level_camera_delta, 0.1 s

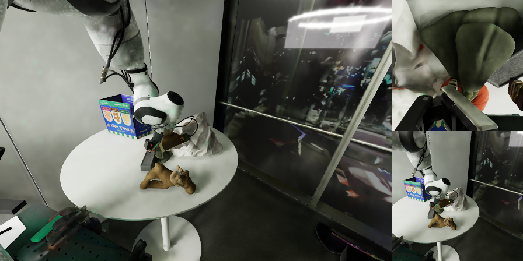R -190 449 693, -36 86 35, -71 -2 -70, 63. Camera 500, 2 44 90, 100 -4 0

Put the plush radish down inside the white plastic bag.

R506509510502499499460
